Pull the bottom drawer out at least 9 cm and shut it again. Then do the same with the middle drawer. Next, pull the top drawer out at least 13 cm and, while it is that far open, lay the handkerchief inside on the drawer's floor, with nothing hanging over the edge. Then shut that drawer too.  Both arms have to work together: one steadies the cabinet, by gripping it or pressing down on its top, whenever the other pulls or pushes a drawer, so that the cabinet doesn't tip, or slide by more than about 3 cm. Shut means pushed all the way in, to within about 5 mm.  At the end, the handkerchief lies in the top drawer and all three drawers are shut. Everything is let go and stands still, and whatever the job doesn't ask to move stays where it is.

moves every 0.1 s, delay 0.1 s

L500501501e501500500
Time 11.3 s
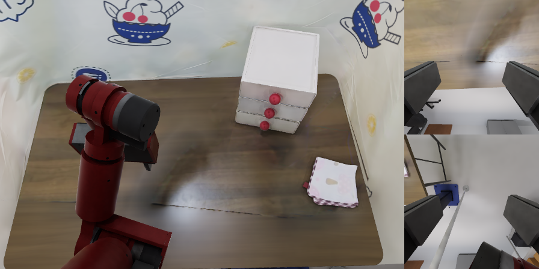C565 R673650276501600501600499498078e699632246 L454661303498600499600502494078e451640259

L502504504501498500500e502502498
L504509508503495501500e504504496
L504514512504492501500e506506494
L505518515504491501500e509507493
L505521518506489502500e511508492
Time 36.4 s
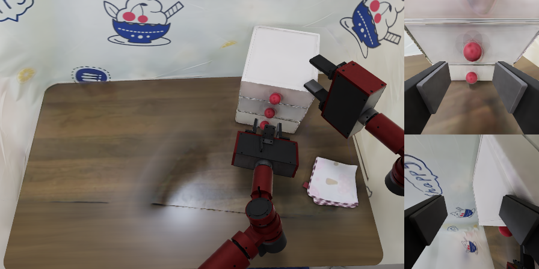C565 R560643352449518584509598484066e613633227 L540681338520542588598501478052e483654223

L504500511
L503499511500500499495
L502499513500500499495
L502499514
L503499512
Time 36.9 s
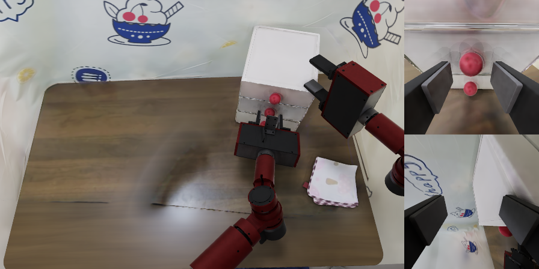C565 R560643352449518584509598484066e613633227 L541681344520542588597500478047e485652229

L502499507500500500476
L500499502500500500476e496500505
L500500500500500500491e496501504
L500500500500500500495
L500499500500500500495
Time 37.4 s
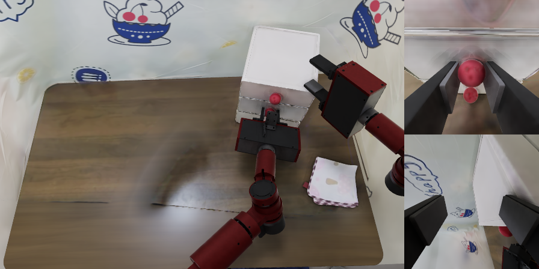C565 R560643352449518584509598484066e613633227 L542681347520542588598500478029e484651232

L501499500500500500495
L499500494500500500505
L498500488
L497500486
L497500486
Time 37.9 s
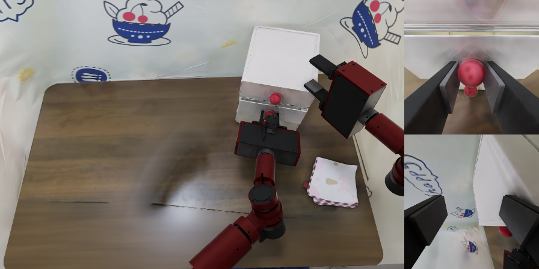C565 R560643352449518584509598484066e613633227 L541681343520542588598500478029e484652229

L498500486
L498500486
L498500491
L498500490
L498500487
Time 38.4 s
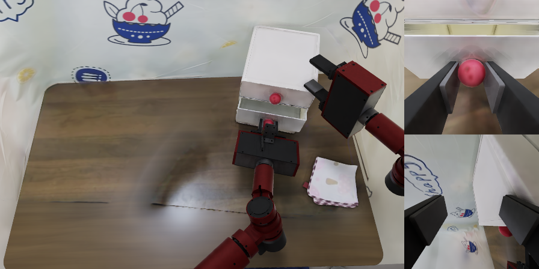C565 R560643352449518584509598484066e613633227 L540681337520542588598500478029e482654223

L498500486
L497500486
L497500486
L498500486
L499500491
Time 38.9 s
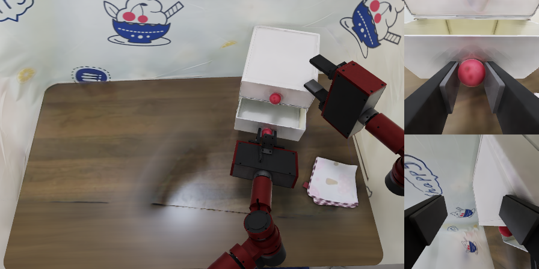C565 R560643352449518584509598484066e613633227 L538681330520542588598500478029e480656216

L498500490
L497500487
L497500486
L498500486
L498500486
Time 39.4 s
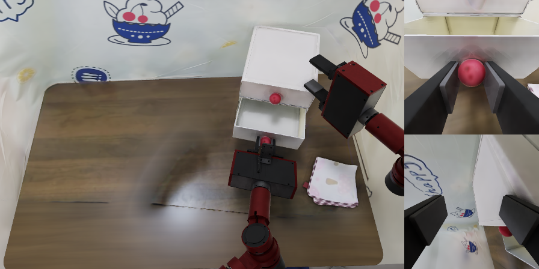C565 R560643352449518584509598484066e613633227 L537681324520542588598500478029e478657211

L497500486
L498500490
L501500502
L503500511
L503499514
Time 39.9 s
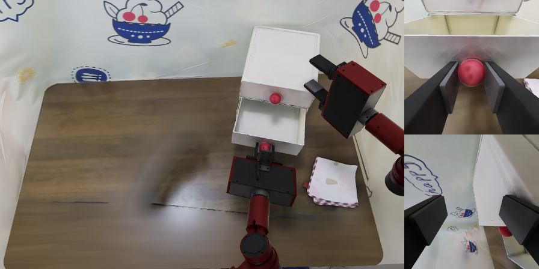C565 R560643352449518584509598484066e613633227 L536681321520542588598500478029e477657208

L503499514
L503499514
L503499514
L502499510
L502499510
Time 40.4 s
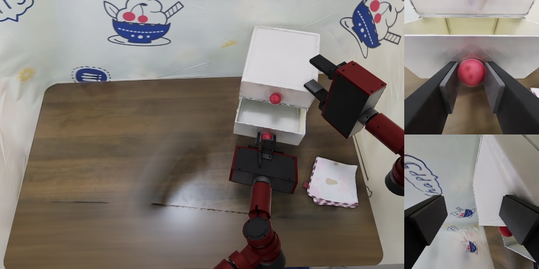C565 R560643352449518584509598484066e613633227 L538681328520542588598500478029e479656215

L503500513
L503499514
L503499514
L503499514
L503499514
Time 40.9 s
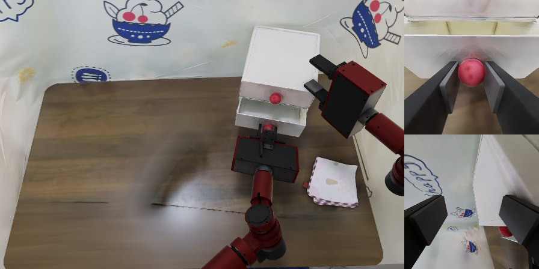C565 R560643352449518584509598484066e613633227 L539681335520542588598500478029e481655220

L502499510
L502499510
L503500513
L503499514
L503499514
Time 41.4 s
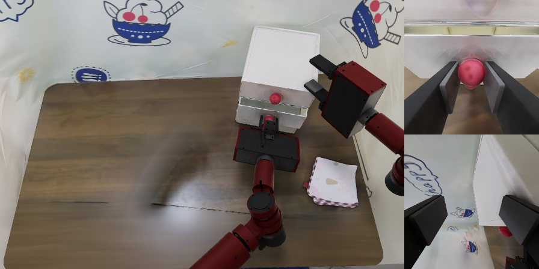C565 R560643352449518584509598484066e613633227 L541681341520542588598500478029e483653226

L503499514
L503499514
L502499510
L501499504500500500522
L500500501500500500522
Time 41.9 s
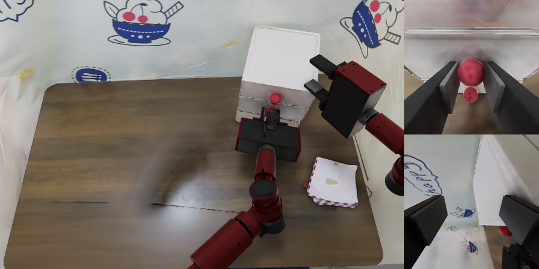C565 R560643352449518584510598484066e613633227 L542681347520542588597500478035e484651232

L500500500500500500509
hold
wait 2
L497484488505500499505
L495467477510500498505
L495462476513500497500
